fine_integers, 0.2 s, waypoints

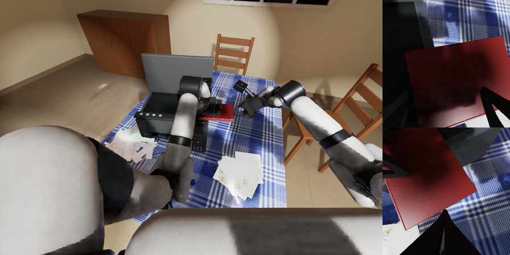R 597 -142 194, 38 52 -76, 82 -58 1, 0. L 601 -19 199, 52 -36 -78, -36 -92 18, 89. Base. Camera 65 58 633, 70 0 -71, 0 -100 0
59720,-14190,19410,-23882,-12440,-8850,0,60112,-1858,19876,26824,-4181,8668,8894,0,0,0

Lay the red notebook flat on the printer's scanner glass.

61020,-12099,19505,-23929,-12275,-8898,0,61419,248,19977,26797,-4337,8726,8794,0,0,-2
